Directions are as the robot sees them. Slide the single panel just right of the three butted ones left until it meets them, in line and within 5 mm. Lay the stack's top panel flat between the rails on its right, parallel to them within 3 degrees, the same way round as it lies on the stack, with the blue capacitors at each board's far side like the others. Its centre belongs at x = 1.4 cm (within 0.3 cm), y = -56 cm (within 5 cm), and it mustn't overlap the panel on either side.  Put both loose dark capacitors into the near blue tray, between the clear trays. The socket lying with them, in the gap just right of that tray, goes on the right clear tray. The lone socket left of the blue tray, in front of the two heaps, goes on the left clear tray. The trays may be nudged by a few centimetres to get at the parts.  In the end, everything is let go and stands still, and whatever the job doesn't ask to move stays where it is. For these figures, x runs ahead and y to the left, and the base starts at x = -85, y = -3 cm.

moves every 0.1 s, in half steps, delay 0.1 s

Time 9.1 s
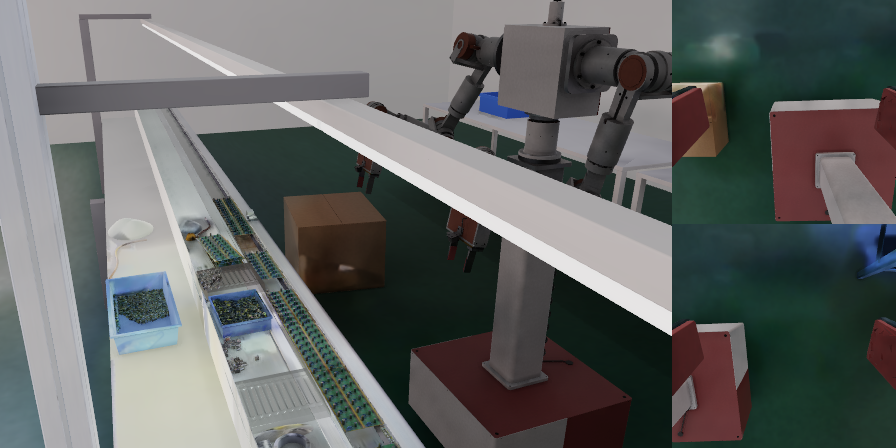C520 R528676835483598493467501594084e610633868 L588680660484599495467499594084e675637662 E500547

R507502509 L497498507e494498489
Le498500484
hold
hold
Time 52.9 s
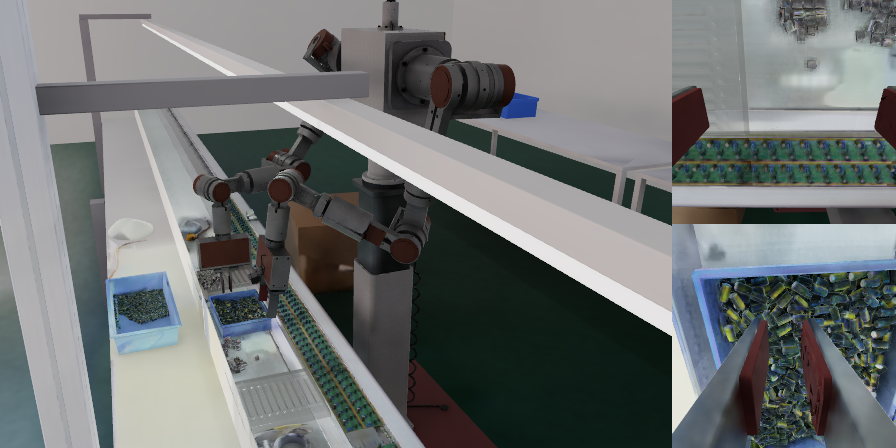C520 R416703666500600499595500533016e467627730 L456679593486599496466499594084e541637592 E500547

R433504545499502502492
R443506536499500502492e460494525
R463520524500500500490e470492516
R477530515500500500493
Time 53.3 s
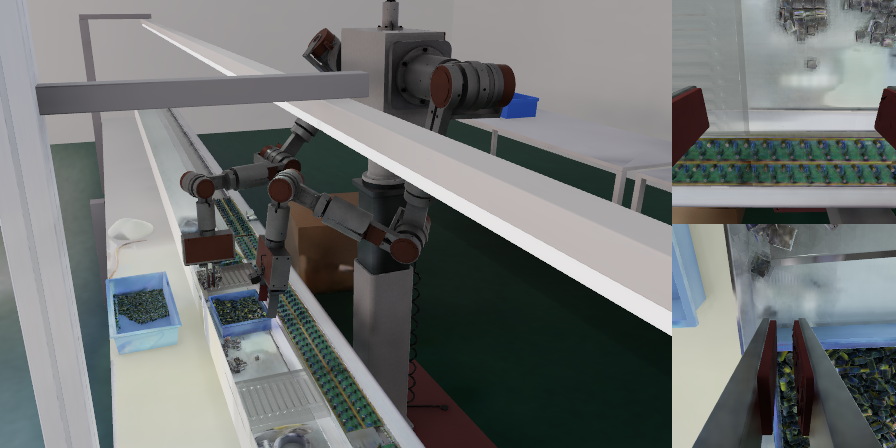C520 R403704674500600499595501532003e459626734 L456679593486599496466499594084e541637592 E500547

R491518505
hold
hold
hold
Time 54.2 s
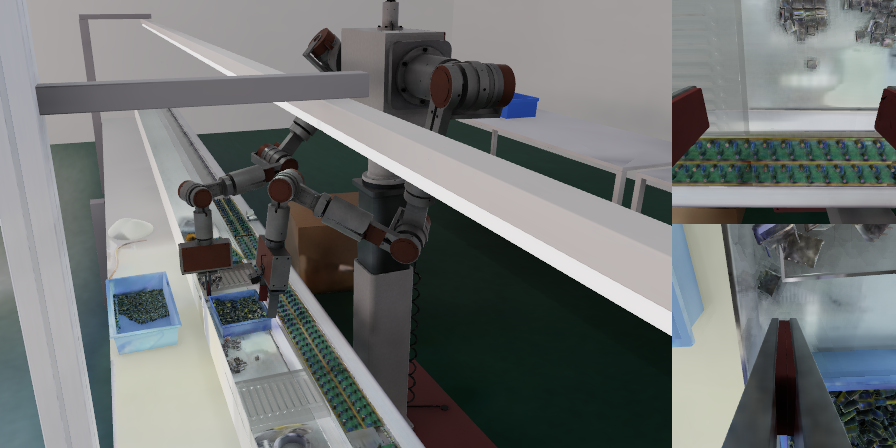C520 R401711674500600499595500532000e457625734 L456679593486599496466499594084e541637592 E500547

R499526502
R493516508
R486508514
R486506514
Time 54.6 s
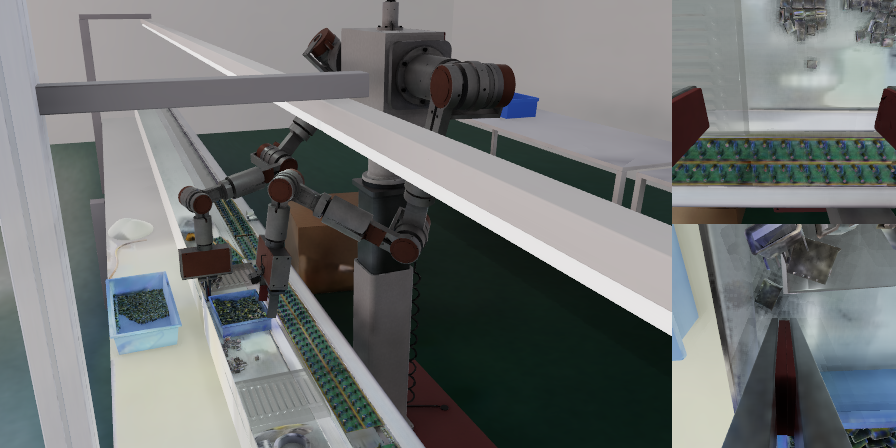C520 R400715675500600499595500533000e457625734 L456679593486599496466499594084e541637592 E500547

R489506513
R494506504
R501506496
R504506495
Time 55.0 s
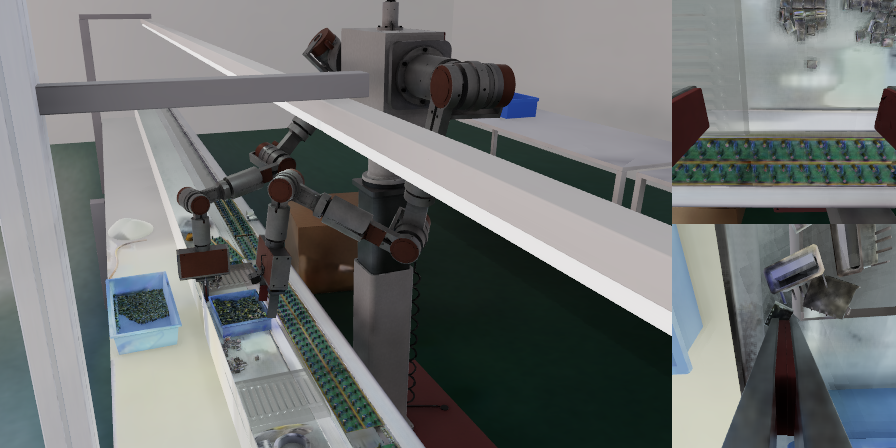C520 R398717677500600499595501533000e455625735 L456679593486599496466499594084e541637592 E500547

R504506495
R501506498
R500506500
R509504495
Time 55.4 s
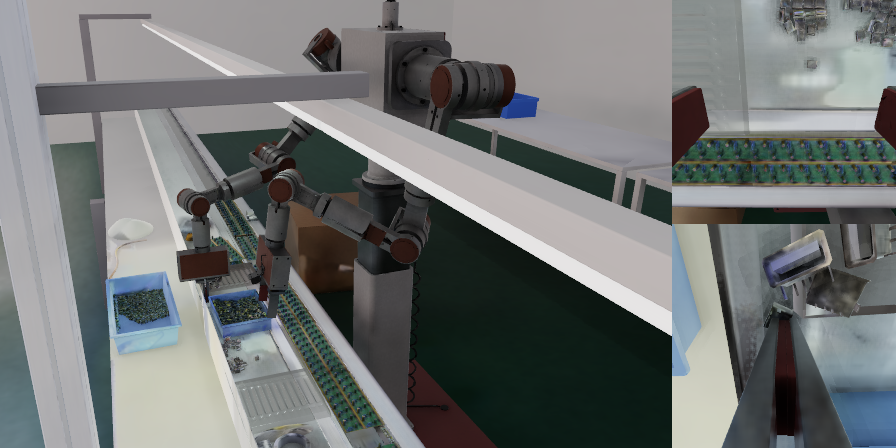C520 R398718677500600499595501532000e456624734 L456679593486599496466499594084e541637592 E500547

R517500489
R524500488
R525502486
R525502486
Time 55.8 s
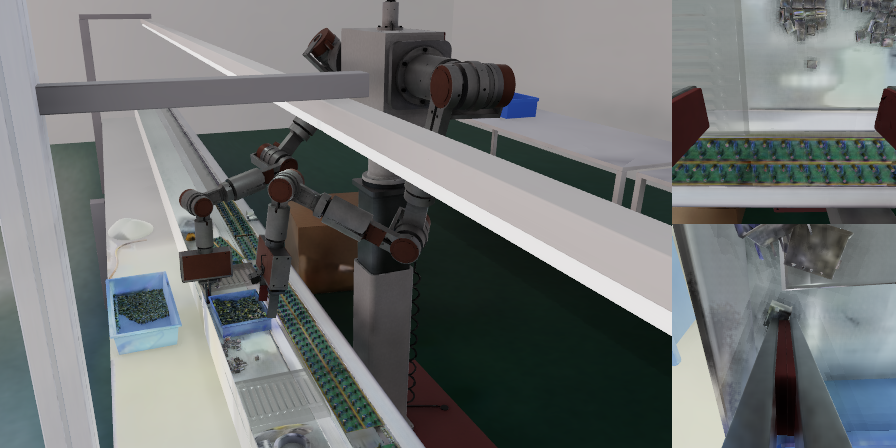C520 R401718675499600499595501532000e457625734 L456679593486599496466499594084e541637592 E500547

R524500488
R516500493
R505502498
hold
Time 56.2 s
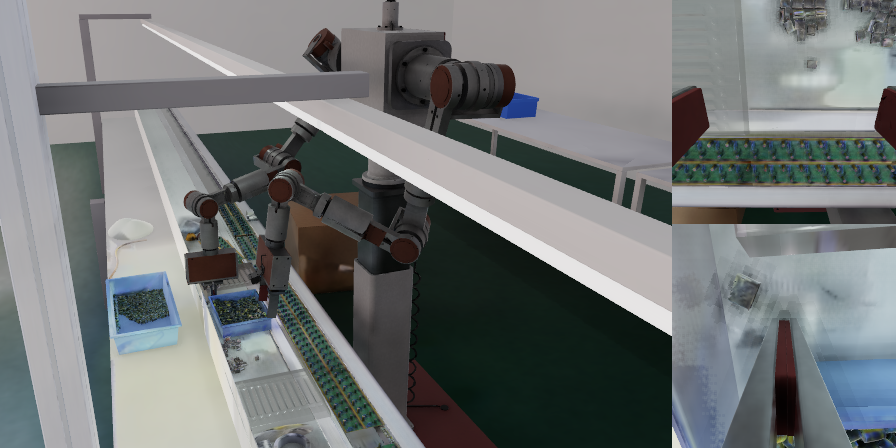C520 R405718673500600499595501532000e460626733 L456679593486599496466499594084e541637592 E500547

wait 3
R499478504
R495456507
R495438507
R498426506
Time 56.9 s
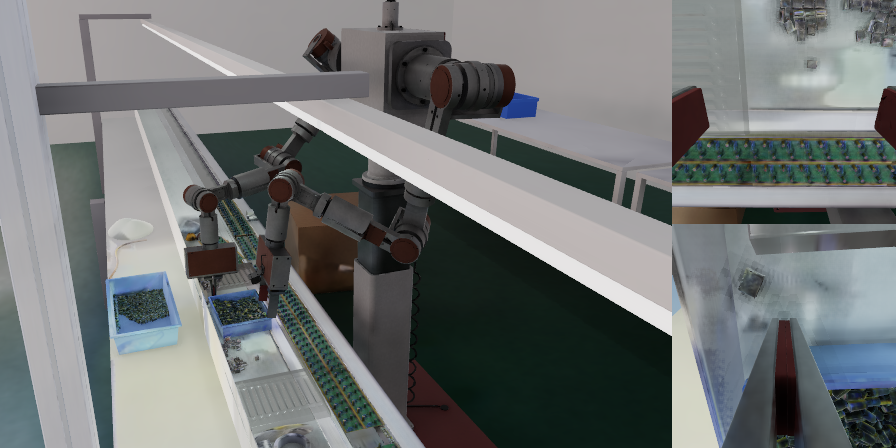C520 R405711673500600499594501533000e460627734 L456679593486599496466499594084e541637592 E500547

R500450511500514500500
R502476518502524501500
R503494519503526499515
R500504515500526500515
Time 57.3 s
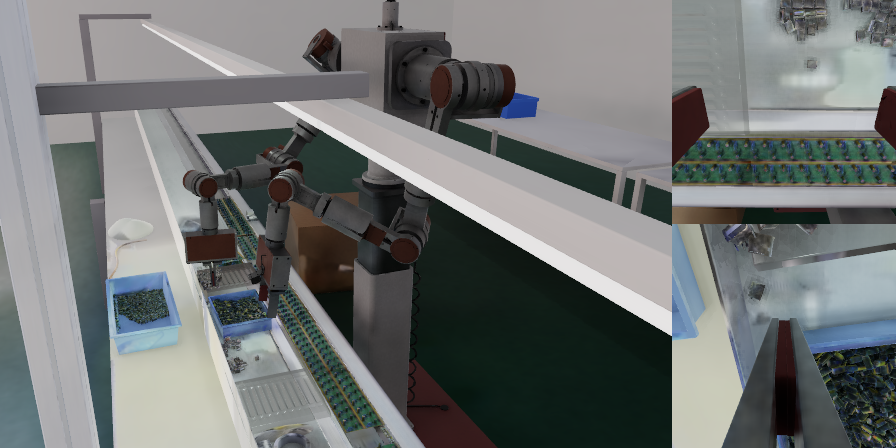C520 R405703675499600499598501521004e461628735 L456679593486599496466499594084e541637592 E500547

R499518502500512500522
R497530490500500500515
R497518490500498500505
R500502496
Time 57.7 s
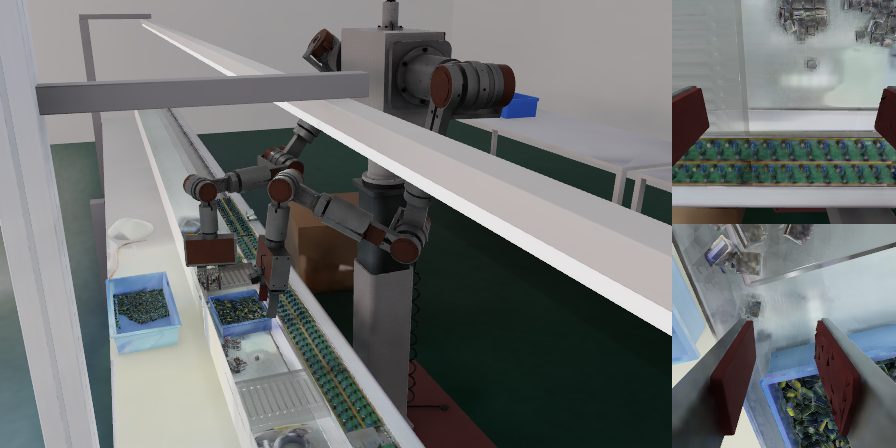C520 R405707676500600500599500513029e462628735 L456679593486599496466499594084e541637592 E500547

hold
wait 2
R489498500500488500500
R479494498500476500500
R479498498500482500471
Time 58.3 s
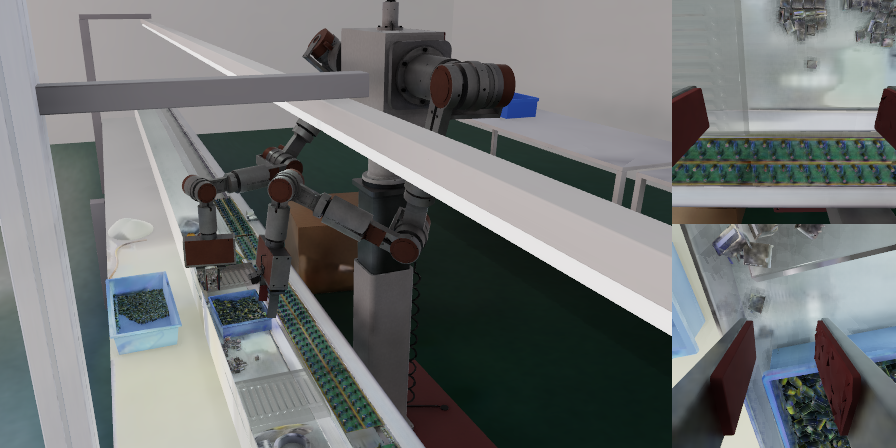C520 R404706675500600500598500520029e461627735 L456679593486599496466499594084e541637592 E500547

R481506499499492502471
R489506500499496502489
hold
hold
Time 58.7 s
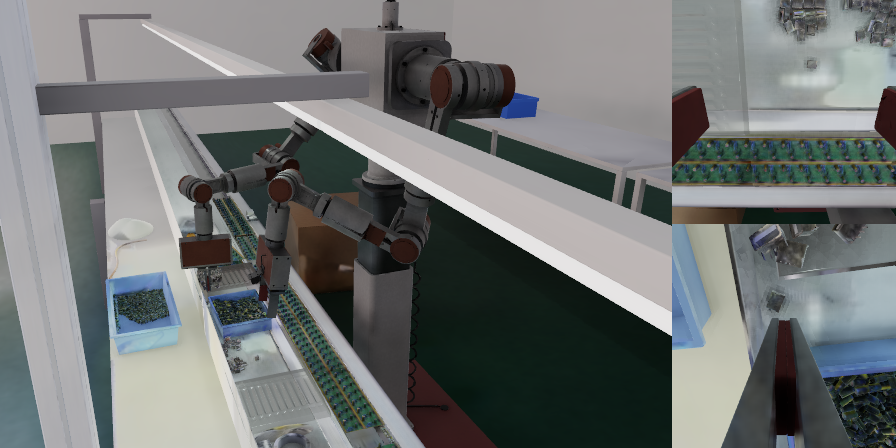C520 R401707675499600499596501526000e458626734 L456679593486599496466499594084e541637592 E500547

hold
R498510499501496498500
R497522501501490498500
R497526503500492500500
R496526505
